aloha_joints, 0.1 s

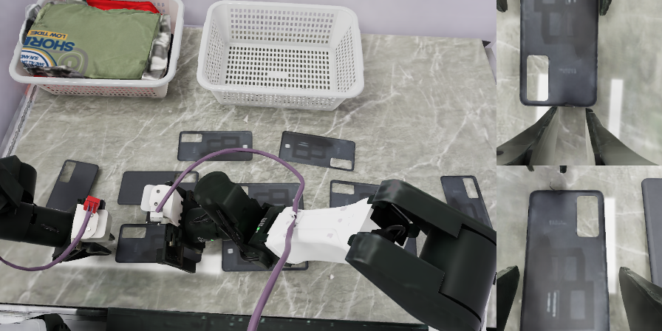R joints 59 119 59 32 -28 -14, 201 165 37, 1 92 -40, 100 0 1, 86. L joints 17 84 41 -64 46 113, 184 261 50, 1 -74 -67, -100 -2 1, 24. Camera 9 12 702, 46 0 -89, 1 -100 0
[0.297, 1.461, 0.710, -1.116, 0.795, 1.970, 0.28, 1.030, 2.078, 1.027, 0.563, -0.481, -0.250, 1.00]

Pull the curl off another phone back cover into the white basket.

[0.300, 1.467, 0.714, -1.120, 0.790, 1.975, 0.28, 1.030, 2.078, 1.027, 0.563, -0.481, -0.250, 1.00]
